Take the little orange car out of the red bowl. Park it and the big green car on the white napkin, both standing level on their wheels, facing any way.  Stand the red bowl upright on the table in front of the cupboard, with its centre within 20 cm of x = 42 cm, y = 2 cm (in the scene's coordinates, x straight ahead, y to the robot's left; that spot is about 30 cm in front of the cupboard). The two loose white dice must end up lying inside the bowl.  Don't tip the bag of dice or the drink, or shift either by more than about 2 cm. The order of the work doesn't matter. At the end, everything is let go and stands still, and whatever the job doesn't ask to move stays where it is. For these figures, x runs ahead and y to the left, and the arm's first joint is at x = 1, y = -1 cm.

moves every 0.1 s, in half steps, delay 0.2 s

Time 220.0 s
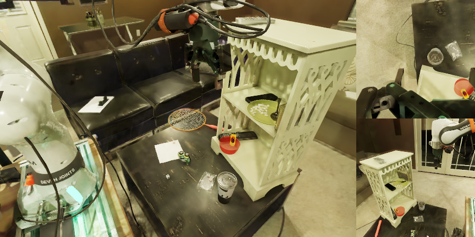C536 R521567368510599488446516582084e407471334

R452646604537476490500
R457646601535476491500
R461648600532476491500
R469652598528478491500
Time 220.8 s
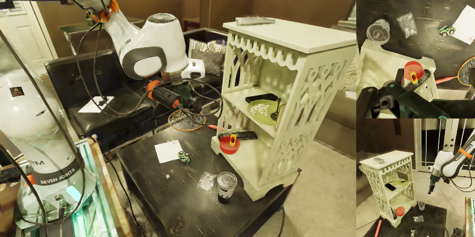C536 R508612400517595525429494570084e427471344

R503648577506482487500e601576714
R497672593506480484500e604600729
R492662589504482485500e591596706
R483692608503480483500e590624726
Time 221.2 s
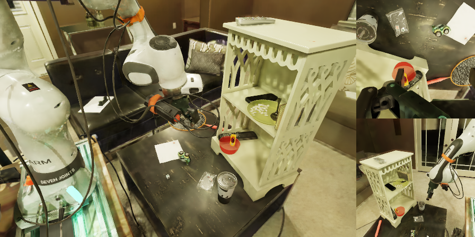C536 R508620403517594529427492568084e436474357

R479720624503478483500e578652741
R480742636501476483500e566680751
R490758641499474481500e547706752
R503766635498474479500e526726742
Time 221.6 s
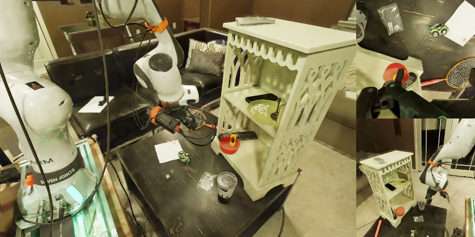C536 R504636412517593533423492564084e443484377

R515762617493476478500e507738716
R523742595489478481500
R525716584491480482500
R528690585495482482500
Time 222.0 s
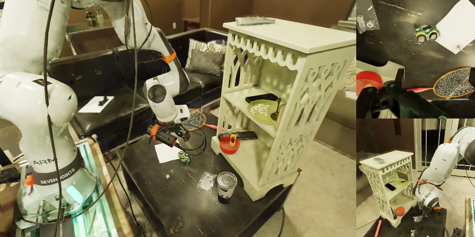C536 R500670430519591536417496555084e446509403

R528674585498484482500e460700574
R526640572499488484500e459668551
R522612558498490487500
R520570537499494491500
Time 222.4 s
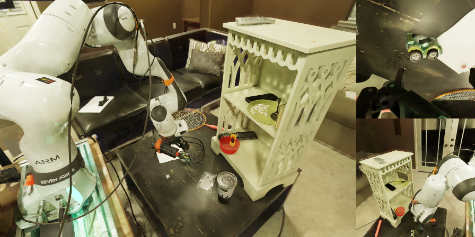C536 R500696441521591536412501548084e444534416

R520536523500498493500
R522512512
R521500506
R515496504
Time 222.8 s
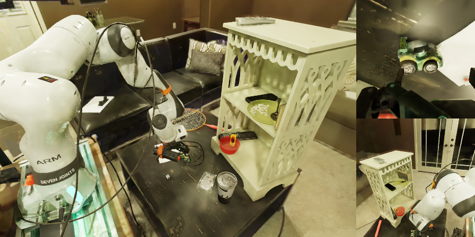C536 R501705446522590537411504545084e441546419

R511498502
R507500500
hold
R501504497
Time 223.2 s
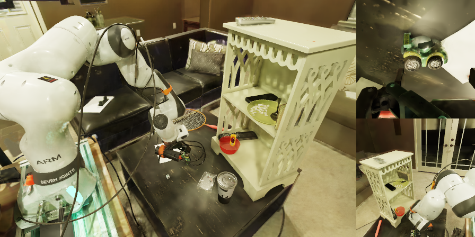C536 R503704446523590537411504546084e441547419

R498502497
hold
hold
hold
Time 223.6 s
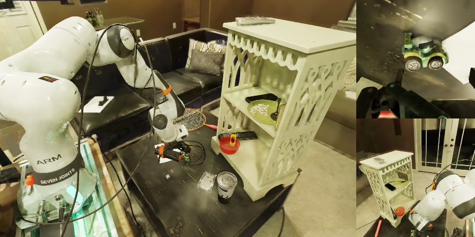C536 R502705446524590536411505546084e440548420

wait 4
R507506503
R511512505
R518524509501498502500
R523538513
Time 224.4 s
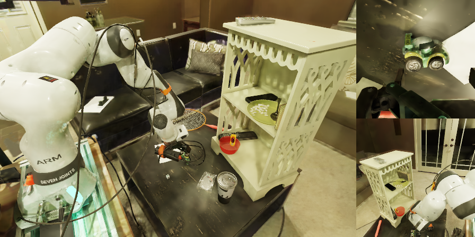C536 R503705446524590536411505546084e440549420

R525552517
R524562518
R518564519e518570491
R512560518e517566489
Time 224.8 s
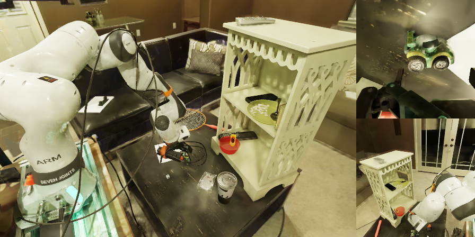C536 R506710449525590537412505546084e441555419

R507550514
R506538513
R506526508
R506518506
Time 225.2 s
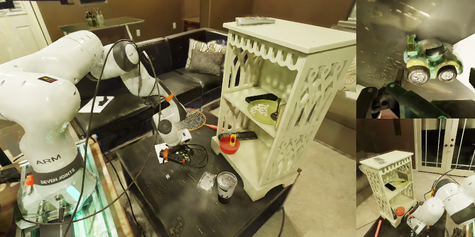C536 R507716451525590537411505546084e442561418

R505512504
R503508501
R502506499
R501506497
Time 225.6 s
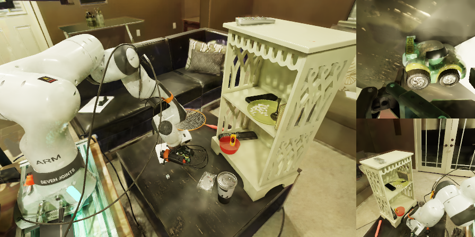C536 R508717452525590537411506546084e442563418

R499506498499498503460
R499506498499498503460
R499504498499498503460e523498492
R497504499499498503460e522498493
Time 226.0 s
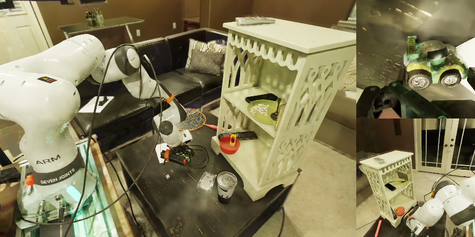C536 R508717452524590537411505546077e443563418

R496504498501500502460
R496504498501500502460
R495486496
R494466494
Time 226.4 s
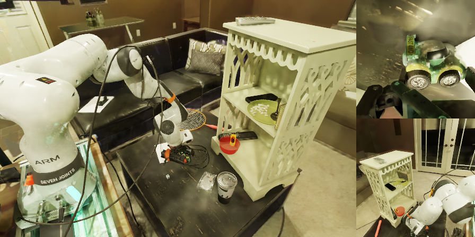C536 R509717452524590537411504546076e445563417

R492448496
R492430496
R489434495
R487446494
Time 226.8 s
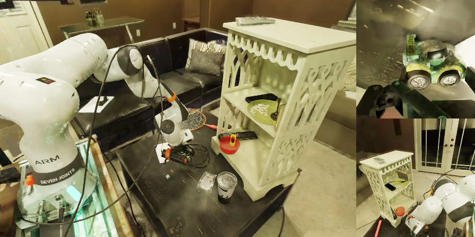C536 R509715452524590536412505547076e445561417

R484462491
R482474491
R483480489
R484482491
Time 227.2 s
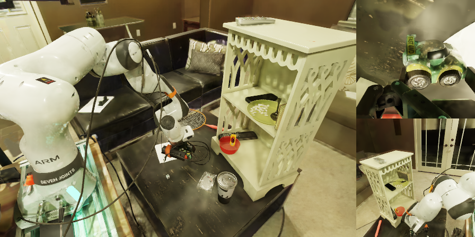C536 R509710452524590536412504547076e446556418

R490486492
R495492496
hold
hold
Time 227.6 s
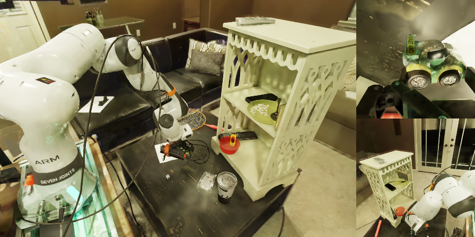C536 R508708451523590536411505546076e446553418

R499504503
R501506502
R504504502
R504504502
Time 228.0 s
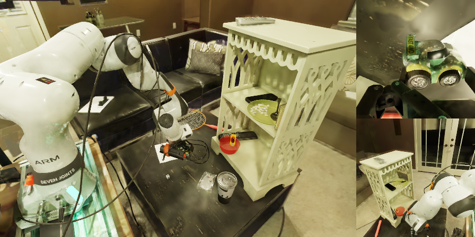C536 R507708451523590537411504545076e446553418

R506504501
R506504501
R506504501
R506504501
R498502501504512509490
R491502504506524520490
R474500508515550548490
R463494513521570568490
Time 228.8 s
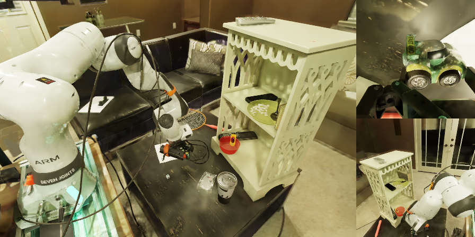C536 R506709451520591537414498551076e451552415

R463484517524586583490
R471474517524594587490
R469474515522596591490e623478404
R456482510518596596490e595490415
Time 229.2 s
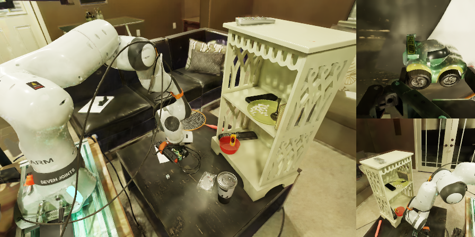C536 R500710454500589545448461576076e466550406

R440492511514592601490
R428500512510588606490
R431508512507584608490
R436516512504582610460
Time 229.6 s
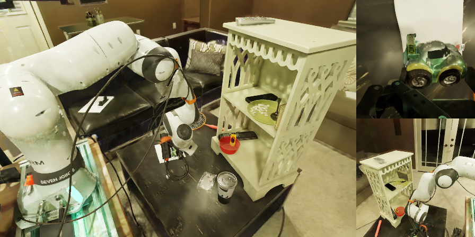C536 R495708455484581557504443582071e478551395

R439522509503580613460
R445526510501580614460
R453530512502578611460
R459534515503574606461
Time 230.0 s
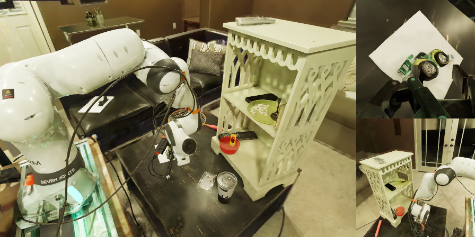C536 R486709457470565569563459566039e484556387

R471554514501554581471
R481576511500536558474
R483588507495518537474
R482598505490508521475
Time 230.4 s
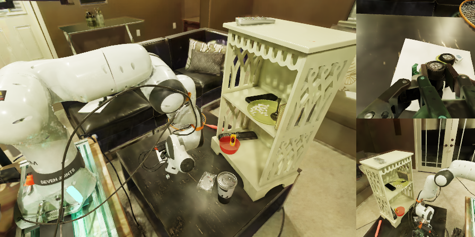C536 R483710458470546583592491538025e488566380

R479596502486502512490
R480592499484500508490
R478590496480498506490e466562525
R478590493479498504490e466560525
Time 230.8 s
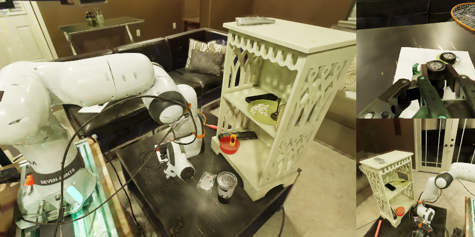C536 R483711460470541586593495535026e488570378

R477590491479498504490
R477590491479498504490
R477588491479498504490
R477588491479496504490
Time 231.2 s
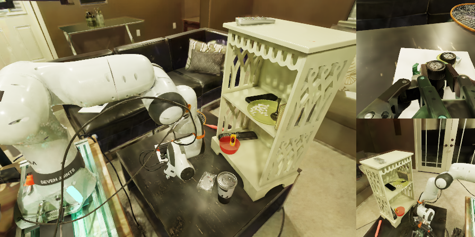C536 R483711460470541586594495535026e488571378

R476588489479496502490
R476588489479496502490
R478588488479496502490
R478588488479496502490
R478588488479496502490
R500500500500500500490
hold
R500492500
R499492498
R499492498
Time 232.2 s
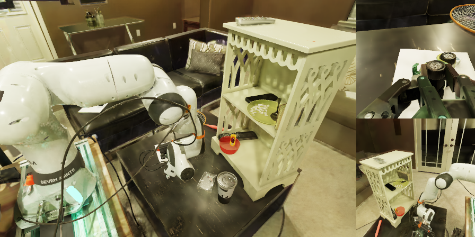C536 R483711461470540586593495535026e488571377

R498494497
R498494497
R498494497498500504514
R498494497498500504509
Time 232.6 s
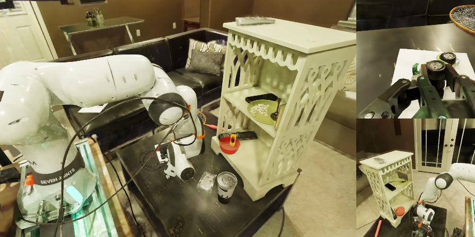C536 R483711461470540587593494535026e488571377

R496494498498500504509
R496496498
R502490482
R508486466
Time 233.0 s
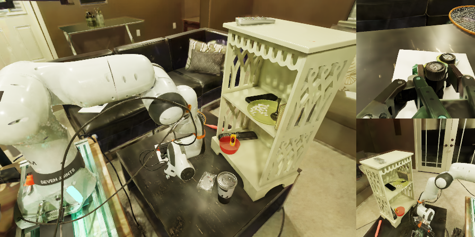C536 R483710461470540587594494535034e488570377

R517474443494498499500e515456490
R524466424493496497500e519440485
R519460442483486485500
R509456467472478473500
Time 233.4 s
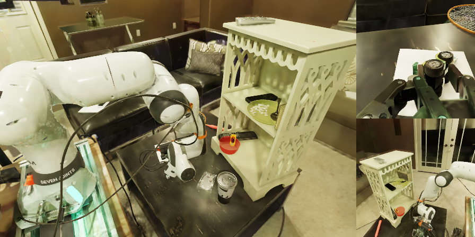C536 R486708455471542586594496534034e490565376

R496458501459466460540
R484462523446458452540
R478468539440454446540
R478472546436454444537
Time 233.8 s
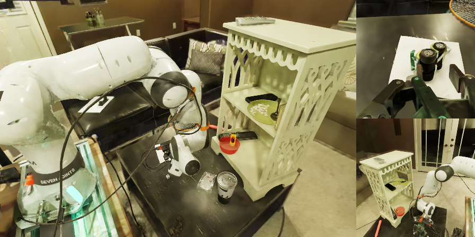C536 R489703451470559575589489544047e487553381

R480482542436456444528
R490492535438458443519
R497504528439456444510
R503514529439458444500
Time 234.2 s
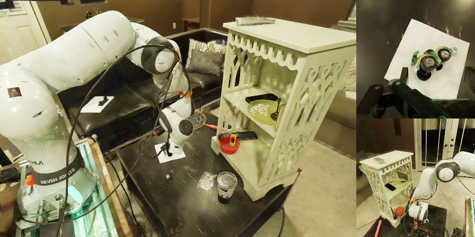C536 R485699458476586546572484567083e472541399

R508522533441458443500
R508526541441460441500
R508534545441458441500
R506542549442458442500
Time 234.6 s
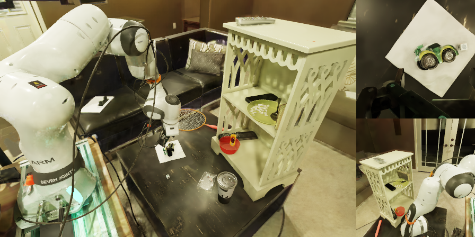C536 R484699461497599510551493586084e441541417

R510546544452462450500
R515546541462468461500
R519544528476478475500
R522536522486484486500
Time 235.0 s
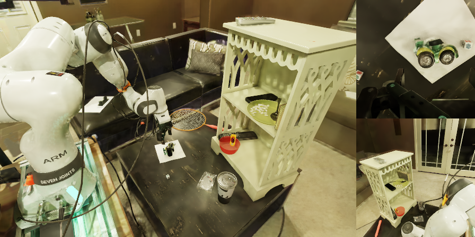C536 R482700465518598489539503592084e417549423

R518528519491490494500
R509520521493492500500e513528498
R498516523494492502500e512520499
R492516524497492502500
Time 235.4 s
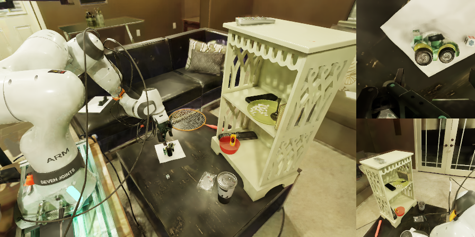C536 R486703465525596485536505593084e411557423

R491516523498492501500
R491514518
R492512513
R496506508
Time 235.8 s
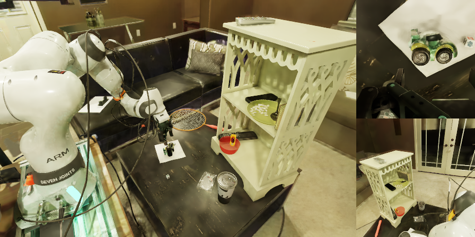C536 R486705467525596485533507594084e412558422

R498502504
hold
R497496499
R499496498
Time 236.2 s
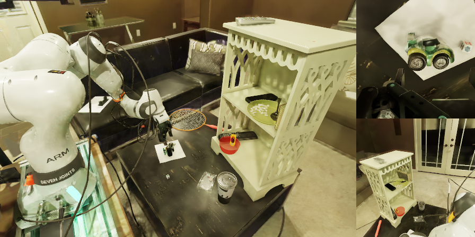C536 R485706468525595485532506594084e412560422

R499496498
R499496498
R499496498
R497496499
R497496499
R497496499
R501516494
R506536491
R511552488
R519562489
R523564494e536554493
R524562501502496496500e535554491
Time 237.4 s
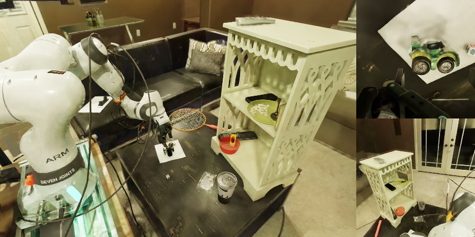C536 R485709465523596484534508594084e414562422

R521552506504496495500
R517540508505496497500
R514530510504496495500
R508524509504496495500
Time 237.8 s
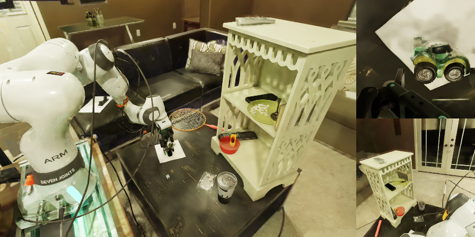C536 R487715464523596484533508594084e418566422

R507522507504496495500e512518497
R508520504504496495500e515514497
R508518504
R509514503
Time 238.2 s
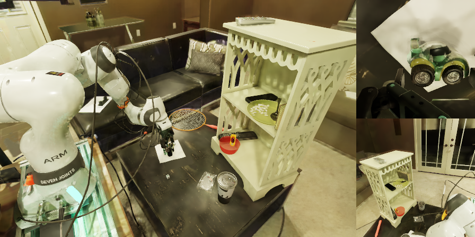C536 R487717465524596484532507594084e420567421

R508510504503500498460
R505510504501498497460
R503510501501498497460
R502510499501500497460e511504498
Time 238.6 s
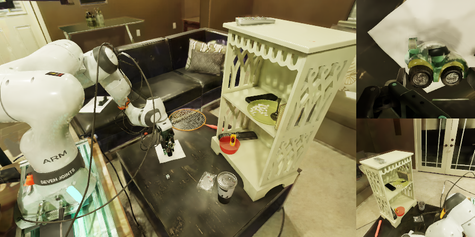C536 R488717465524596485532506595076e421567421

R502510499501500497460e512504499
R502508499502500499460
R500486500
R500462500
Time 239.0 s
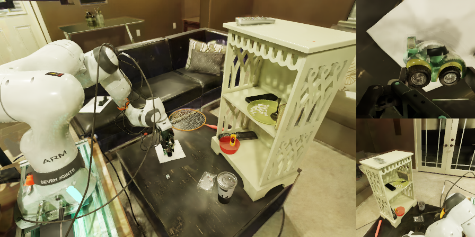C536 R489717465526595485531507595076e421567421

R499440498
R496420493
R492426488
R487440484496500505490
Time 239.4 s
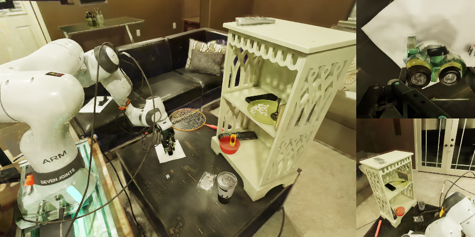C536 R490714467527595487532504595076e422565422

R485456481495498503490
R485470477493498504490
R486476476493496504490
R487478477493496504490
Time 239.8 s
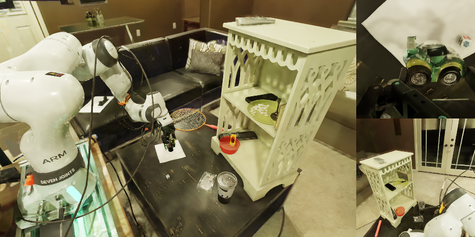C536 R490710468527596488533503594076e422560422

R488478479495498503490
R491482482
R493490486
R498498489
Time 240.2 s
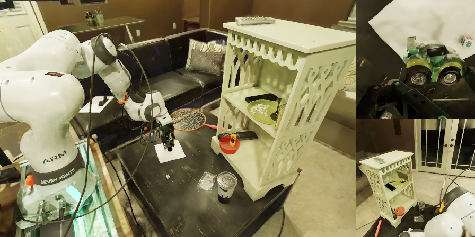C536 R489707466526596486531505595076e421557423

R500502493
R502506499
R501506502
R502504503
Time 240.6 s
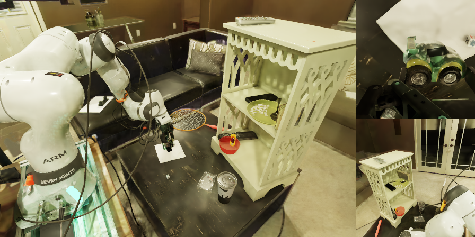C536 R488706465525596485532506595076e421555423

R503504505
R503504505
R502504506
R502504506
R502504506
R503504505
R504504502
R504504502
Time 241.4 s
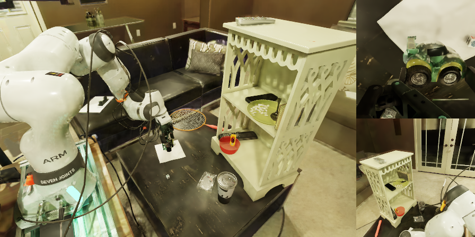C536 R488706465525596485532506595076e421556423

R504504499
R504504499
R503504498503504508490
R501504497504510517490
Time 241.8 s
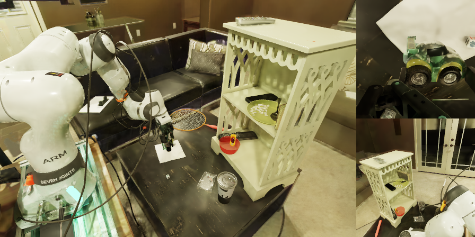C536 R488706465525596485532506595076e421556423

R495502496509518535490
R489498498513524549490
R487490502515528559490
R487480506518530563490
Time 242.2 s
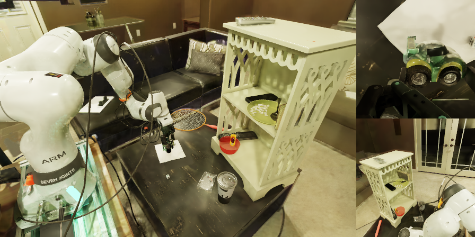C536 R488709463514598486538508592076e429555421

R484474508520532563490
R479476509521532561490
R473480506524532558490
R472486504525532556490
